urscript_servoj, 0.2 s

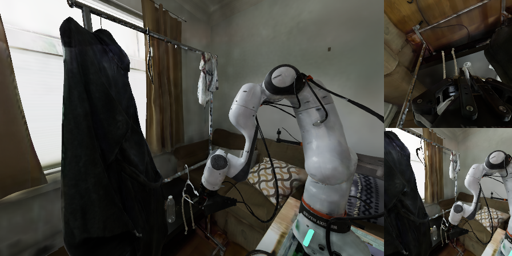R joints -2 22 32 -143 -91 153 130, 403 242 327, 38 -11 -92, 28 96 1, 6. Camera -32 646 862, 78 -60 -19, -61 -79 0
servoj([-0.0387, 0.3872, 0.5660, -2.4881, -1.5949, 2.6680, 2.2629])
rq_move(239)

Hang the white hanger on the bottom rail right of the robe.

servoj([-0.0220, 0.4062, 0.5622, -2.4975, -1.6322, 2.6476, 2.2983])
rq_move(255)
